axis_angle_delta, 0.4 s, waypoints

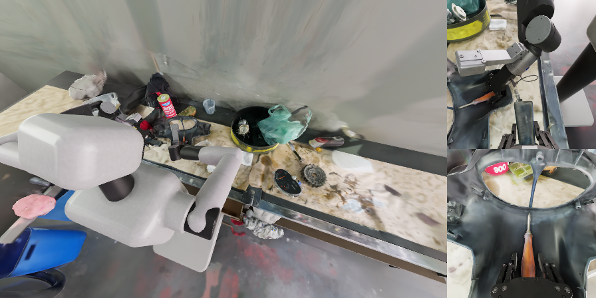R 431 154 26, 65 32 -69, 45 -89 1, 39. L 309 262 149, 2 -63 -78, -100 -3 0, 32. Camera -21 -293 850, 50 16 -85, 31 -95 0

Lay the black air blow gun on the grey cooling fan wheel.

right position: -4.7 -0.3 14.1; rotation: 0.06 0.00 1.00 24.6; gripper: 4.0
left position: 0.0 0.0 0.0; rotation: -0.26 -0.63 -0.73 0.1; gripper: 0.0
